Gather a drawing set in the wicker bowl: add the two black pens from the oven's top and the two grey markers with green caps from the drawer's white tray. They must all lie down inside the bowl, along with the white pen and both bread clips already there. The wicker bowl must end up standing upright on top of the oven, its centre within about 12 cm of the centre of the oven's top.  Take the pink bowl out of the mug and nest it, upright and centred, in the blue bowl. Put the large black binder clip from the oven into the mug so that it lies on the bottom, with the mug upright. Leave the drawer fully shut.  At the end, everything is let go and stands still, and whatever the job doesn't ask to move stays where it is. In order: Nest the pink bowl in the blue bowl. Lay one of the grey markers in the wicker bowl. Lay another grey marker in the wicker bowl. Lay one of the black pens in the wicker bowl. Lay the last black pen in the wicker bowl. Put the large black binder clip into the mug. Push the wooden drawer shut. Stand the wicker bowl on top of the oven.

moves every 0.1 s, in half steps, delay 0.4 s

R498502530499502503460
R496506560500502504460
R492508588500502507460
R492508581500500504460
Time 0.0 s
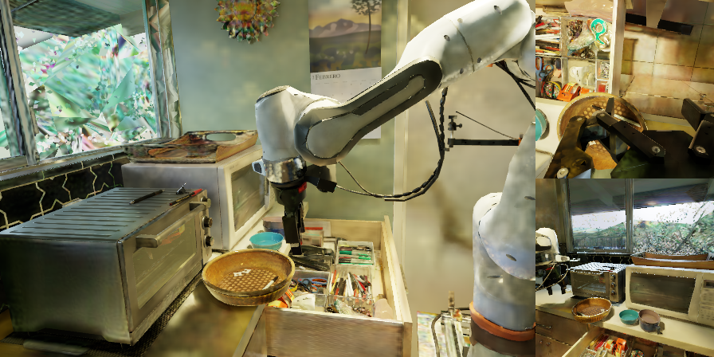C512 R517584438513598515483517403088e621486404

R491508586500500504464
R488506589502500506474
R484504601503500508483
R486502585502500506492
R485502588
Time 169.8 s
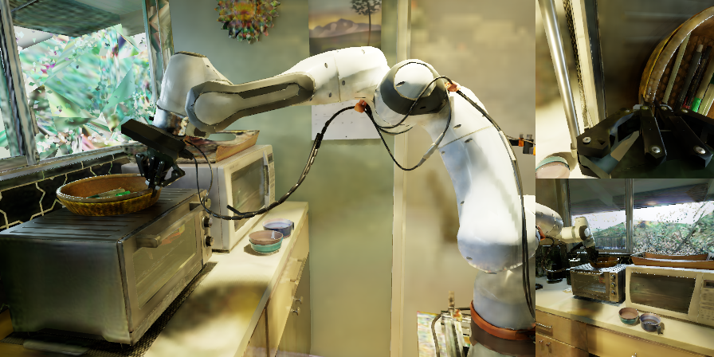C512 R428556461461591511412459525006e573505440

R506504484
R506504484
R506504484
R509504485
R509504485
R509504485501500497534
R509504485501500497534
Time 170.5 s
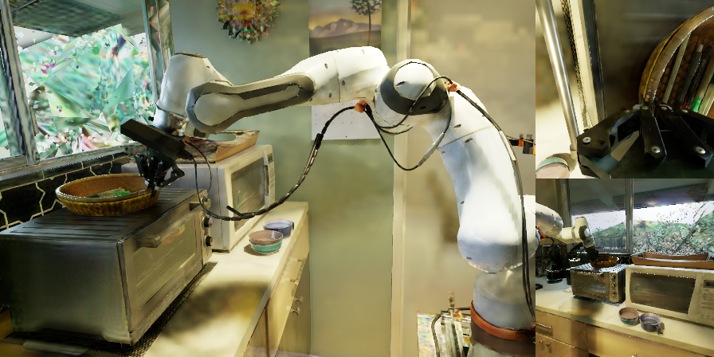C512 R427556461460591511413459525006e573505440

R507502486501500497531
R506492491500500500523
R504484495501502502514
R504484500501502502505
R504486500
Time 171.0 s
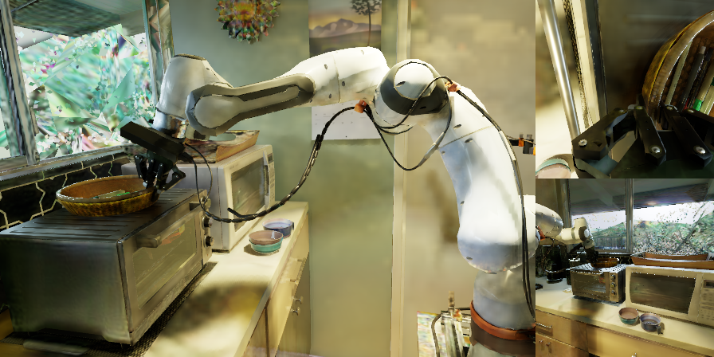C512 R428558460462592511412460525027e573505440

R504492500
R504498500
R504502500
R504504502
R504502502
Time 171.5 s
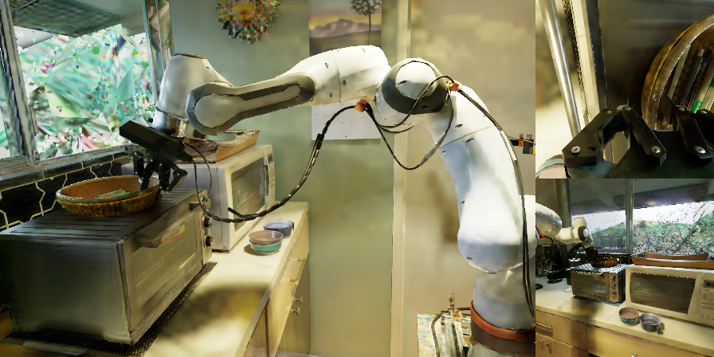C512 R428556459461591512412459525041e573505439

hold
R512474497
R522448490
R535426487
R544416484
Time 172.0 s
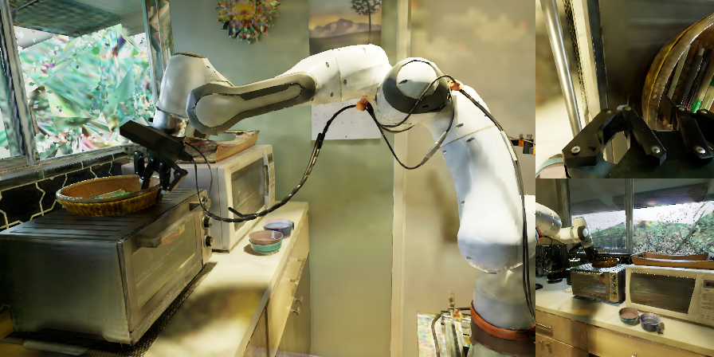C512 R428556459461591512412459526041e574504438

R564408481
R578406476501494494500
R600406474501494494500
R615406471502494496500
R591438479504494495500
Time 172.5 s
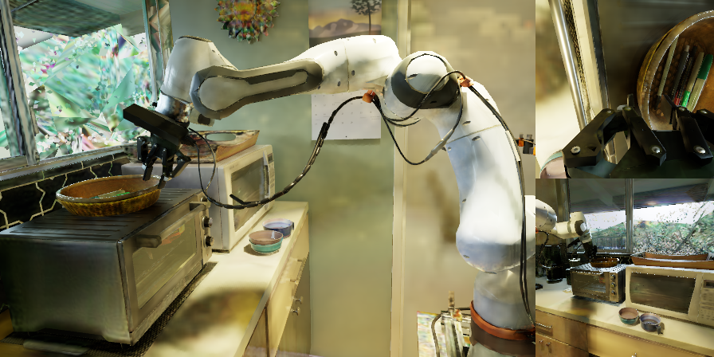C512 R433545458459591512414458528041e579500434

R563468491507496493500
R533496493507496493500
R513506494502494496500
R503506498499492498500
R500498500499492498500
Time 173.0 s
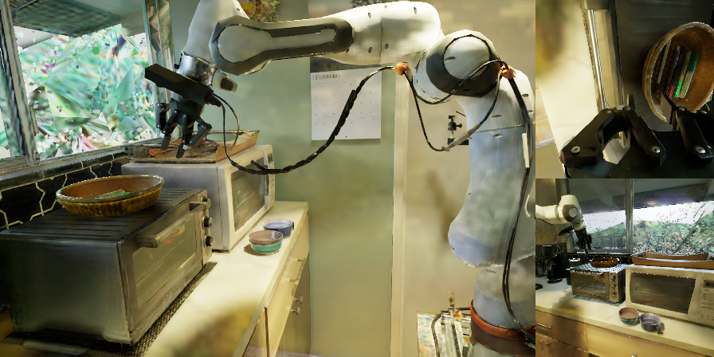C512 R448528454460591511414458529041e589492424

R497494499500494500500
R497492495
R496494493
R497494495
R497494499
